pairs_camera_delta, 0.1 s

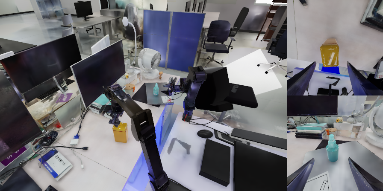R 175 -58 1278, -94 1 34, 28 -57 77, 87. L -153 152 875, -6 75 65, 16 -64 75, 77. Camera 825, 0 -80 -61

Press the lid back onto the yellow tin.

R: position x=+0 y=+0 z=+0 grip=+1 | L: position x=-3 y=-26 z=-19 rotation rx=+5.2 ry=-2.2 rz=+2.9 grip=+1
